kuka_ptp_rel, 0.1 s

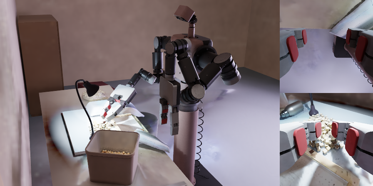R joints -87 102 -152 98 -34 -59 -147, 566 -16 57, 73 45 -52, 51 -86 -3, 31. L joints -148 -73 115 -114 -73 147 -71, 336 417 153, -2 -3 -100, 0 -100 3, 104. Camera 945 1681 851, -32 -88 -34, -94 34 0

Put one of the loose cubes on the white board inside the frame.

R: PTP_REL {A1 -0.19, A2 -0.01, A3 0.00, A4 -0.06, A5 -0.20, A6 0.22, A7 0.06}
R: GRIP(32.1)
L: GRIP(105.3)
